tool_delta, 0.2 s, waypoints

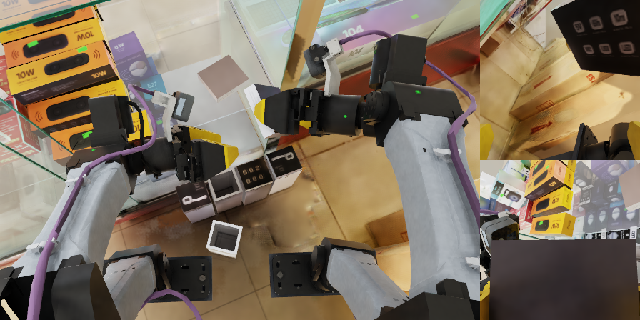R 66 474 250, -84 45 30, 54 75 39, 87. L -20 528 211, 95 19 26, 31 -78 -55, 93. Camera 1156, 2 94 33, 100 -2 0

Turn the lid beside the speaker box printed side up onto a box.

R484506506508496562475 L500500500500500500501
